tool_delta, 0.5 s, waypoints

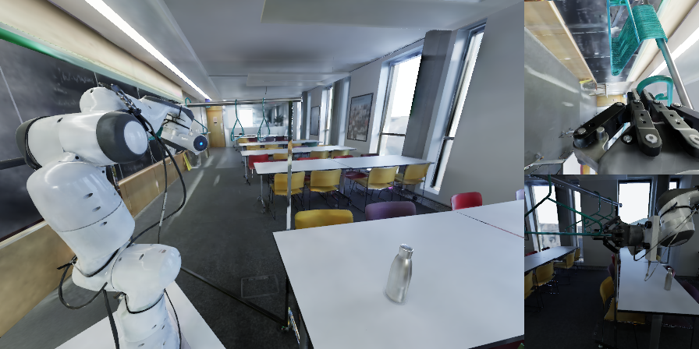R -490 60 1021, -66 -5 75, 8 -100 0, 8. Camera 732, -1 28 96, 100 3 0

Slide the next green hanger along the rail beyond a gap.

R457508441498502500492
